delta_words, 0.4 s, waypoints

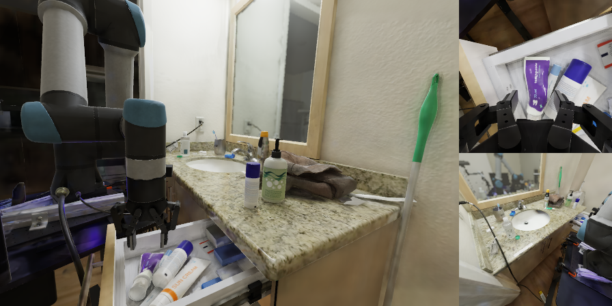R -171 263 385, -2 100 4, 98 2 20, 53. Camera 217, 1 15 99, 100 -4 0

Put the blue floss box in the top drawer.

R right 11 up 85 away 46 ccw 11 open 11
